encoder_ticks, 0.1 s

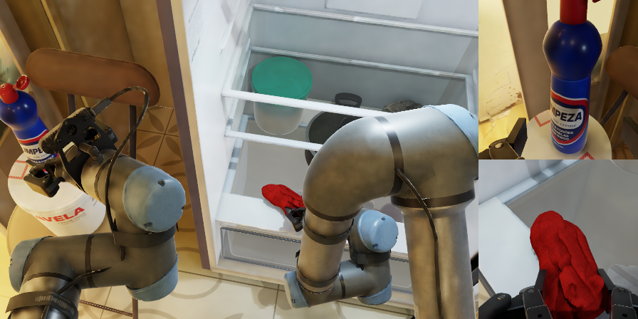R joints -67 -139 -137 50 107 -18, 501 -74 290, 48 53 -70, 74 -68 -1, 49. L joints -74 -52 -147 -15 131 -24, 309 360 703, 44 80 -42, 88 -47 1, 88. Camera -91 -39 1372, 54 10 -84, 19 -98 0
1289,462,486,2615,3269,1841,49,1209,1458,377,1883,3533,1771,88

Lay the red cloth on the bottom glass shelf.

1287,461,487,2615,3269,1840,16,1209,1458,377,1883,3533,1771,83
